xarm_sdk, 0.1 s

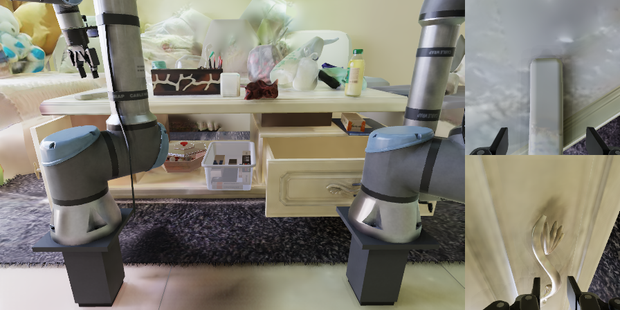R 194 -375 111, 71 57 -41, -50 0 -86, 30. L 513 541 434, 15 -9 -98, -54 -84 0, 76. Camera -570 -3 493, 94 1 -33, 0 -100 -1
right.set_servo_cartesian([193.5, -375.5, 111.0, -115.5, 16.8, -59.2])
right.set_gripper_position(287)
left.set_servo_cartesian([513.5, 541.2, 433.9, -179.9, -10.0, -32.5])
left.set_gripper_position(742)

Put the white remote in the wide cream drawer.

right.set_servo_cartesian([193.4, -375.5, 111.2, -115.6, 16.7, -59.2])
right.set_gripper_position(285)
left.set_servo_cartesian([517.7, 536.0, 369.5, -180.0, -9.9, -32.6])
left.set_gripper_position(741)
